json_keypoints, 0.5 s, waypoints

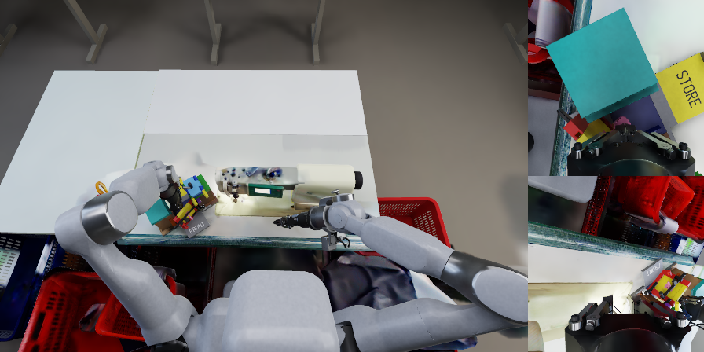R 346 -42 207, 17 62 -77, -31 77 55, 21. L 435 345 79, -1 0 -100, 98 17 -1, 0. Camera 59 -20 1171, 43 3 -90, 2 -100 -2
{"right": {"points": [325.5, -116.6, 299.6, 352.1, -58.3, 196.1, 339.3, -26.5, 218.9]}, "left": {"points": [435.8, 345.4, 199.2, 444.4, 346.9, 79.1, 424.7, 343.5, 79.3]}}

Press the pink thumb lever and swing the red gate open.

{"right": {"points": [325.7, -116.6, 299.6, 352.2, -58.3, 196.0, 339.3, -26.3, 218.9]}, "left": {"points": [421.4, 339.9, 200.9, 430.5, 341.4, 80.8, 410.8, 337.9, 81.0]}}
